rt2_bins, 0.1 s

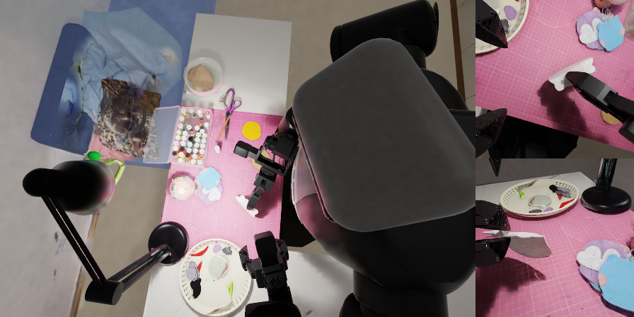R 182 74 87, 29 69 -67, -24 -63 -74, 9. L 144 185 127, 11 -33 -94, -95 -31 0, 84. Camera 225 61 882, 2 -19 -98, -100 -8 0

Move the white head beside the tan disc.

0 125 125 127 130 128 128 255 128 128 128 128 128 128 21
